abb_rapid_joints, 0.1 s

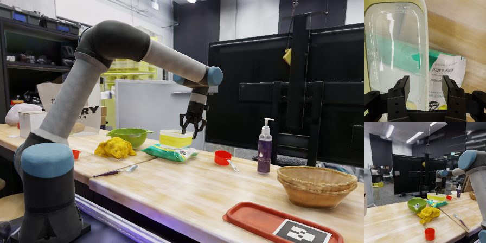R joints -203 -61 76 -91 -85 -32, 638 -102 100, -17 18 -97, 12 -97 -20, 42. Camera -390 -574 308, 89 44 -13, 45 -90 2
MoveAbsJ [-203.2,-61.2,75.5,-91.4,-84.6,-31.8], vmax, fine, tool0;
g_MoveTo 42.2;

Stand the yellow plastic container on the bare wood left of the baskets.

MoveAbsJ [-203.2,-61.2,76.2,-92.1,-84.6,-31.8], vmax, fine, tool0;
g_MoveTo 2.3;
